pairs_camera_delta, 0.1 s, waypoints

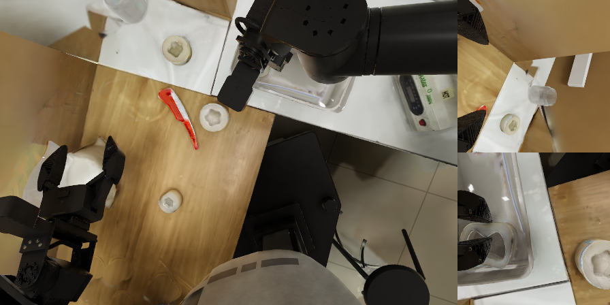R 87 -206 628, 13 -11 99, -86 -50 5, 21. L -270 -28 539, -8 -85 52, 98 -18 -13, 92. Camera 700, -12 11 -99

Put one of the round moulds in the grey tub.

R: position x=-1 y=+2 z=+2 rotation rx=+0.0 ry=-0.1 rz=+0.0 grip=+13
